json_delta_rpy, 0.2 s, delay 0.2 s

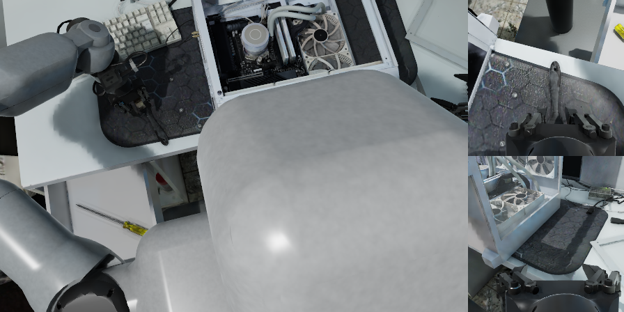R 300 -572 132, 70 40 -59, 50 -87 1, 89. L 441 167 56, -18 -18 -97, -30 95 -12, 30. Camera 17 29 1056, 25 -6 -97, -23 -97 0

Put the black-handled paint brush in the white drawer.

{"left": {"position": {"x": -0.9, "y": -1.1, "z": -8.5}, "rotation": {"roll": 0.1, "pitch": 0.2, "yaw": 0.0}, "grip": 0.33}}
